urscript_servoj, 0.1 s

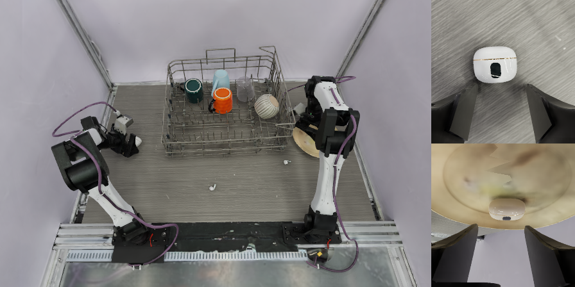R joints -6 137 119 -84 14 -49, 385 -412 56, -22 -20 -95, 70 -71 -1, 67. L joints 28 108 63 -25 39 53, 370 403 22, 53 -44 -73, -56 -82 10, 66. Camera -172 10 941, 51 2 -86, -1 -100 -3
servoj([-0.0995, 2.3859, 2.0698, -1.4648, 0.2363, -0.8577]) # right
rq_move(63) # right
servoj([0.4930, 1.8887, 1.0994, -0.4448, 0.6823, 0.9194]) # left
rq_move(64) # left

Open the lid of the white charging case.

servoj([-0.0995, 2.3859, 2.0698, -1.4629, 0.2363, -0.8577]) # right
rq_move(62) # right
servoj([0.5265, 1.8451, 1.0507, -0.3119, 0.8251, 0.9509]) # left
rq_move(62) # left
